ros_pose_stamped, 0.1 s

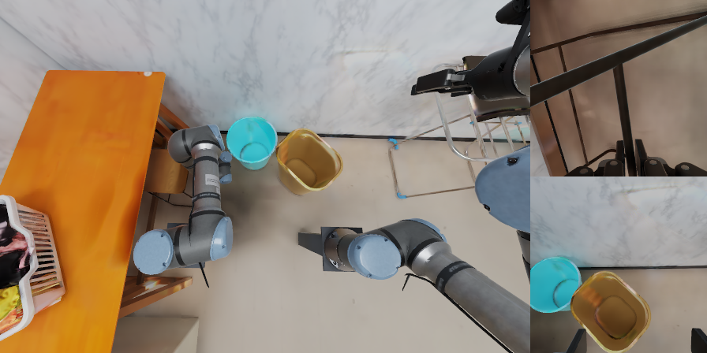R 371 -367 1166, 49 1 -87, -1 -100 -2, 87. L 451 456 208, -13 68 -72, -16 -73 -66, 13. Camera 67 1 1514, 27 0 -96, 2 -100 0
right_pose: {position: {x: 0.3712, y: -0.3666, z: 1.1658}, orientation: {x: -0.967, y: 0.008, z: -0.255, w: 0.007}}
right_gripper: {position: 0.0874}
left_pose: {position: {x: 0.4513, y: 0.4565, z: 0.2083}, orientation: {x: -0.927, y: 0.050, z: 0.089, w: 0.362}}
left_gripper: {position: 0.0130}

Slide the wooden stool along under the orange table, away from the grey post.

left_pose: {position: {x: 0.4793, y: 0.4610, z: 0.2104}, orientation: {x: -0.927, y: 0.048, z: 0.087, w: 0.363}}
left_gripper: {position: 0.0003}
